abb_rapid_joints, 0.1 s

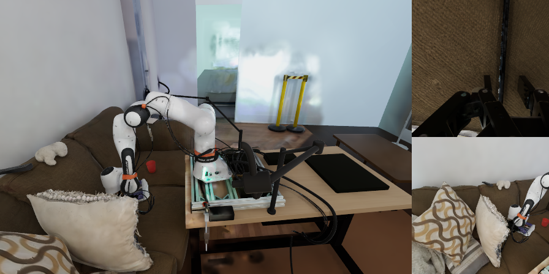R joints -6 70 3 -105 -27 170 82, 505 6 29, -7 -3 -100, 86 50 -7, 37. Camera 77 950 992, -8 -90 -43, -100 9 0
MoveAbsJ [-5.6,69.7,2.6,-104.6,-27.5,169.7,82.1], vmax, fine, tool0;
g_MoveTo 37.3;

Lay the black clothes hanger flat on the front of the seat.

MoveAbsJ [-5.3,72.5,2.4,-101.6,-27.5,169.8,81.8], vmax, fine, tool0;
g_MoveTo 37.1;
